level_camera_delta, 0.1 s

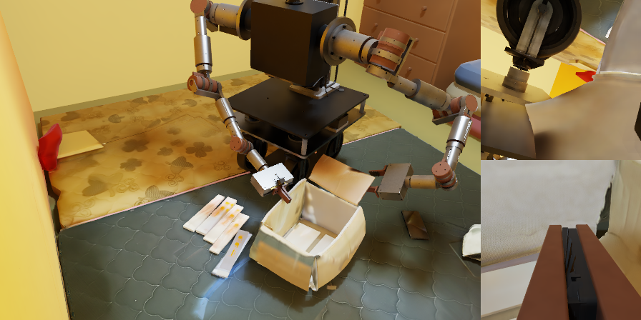R 178 988 1185, 54 30 -79, -82 0 -57, 0. L 497 952 1249, -71 41 57, -48 31 -82, 72. Camera 1210, 0 56 83, 100 0 0

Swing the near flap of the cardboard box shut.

R499503501502501501500 L491490488500501501501
